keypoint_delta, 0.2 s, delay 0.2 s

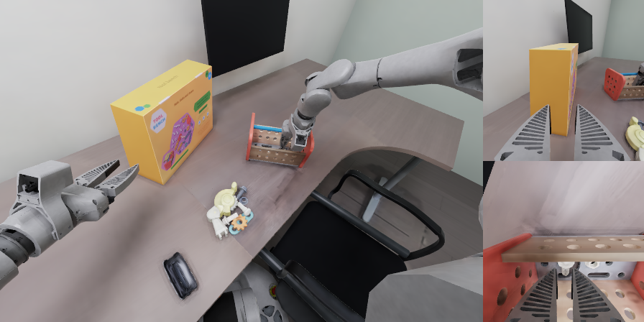R 248 567 610, 4 95 32, -99 0 13, 27. L -265 409 326, 18 35 92, 98 0 -19, 46. Base. Head -12 48. Camera 625, 7 74 67, 100 -9 0

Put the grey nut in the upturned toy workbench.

R500475491499500500490500494 L500500500505501500496500501 B500500500 E500499
